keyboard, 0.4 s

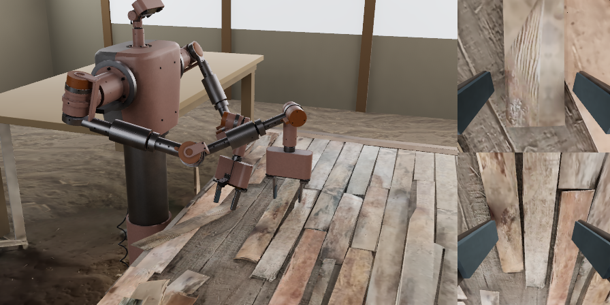R 191 733 1595, 0 100 1, 94 0 -34, 75. L -13 832 1752, -26 93 -26, -70 0 71, 78. Camera 864, 0 34 94, 100 0 0

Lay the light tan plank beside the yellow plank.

R> x2 L> f10 w2
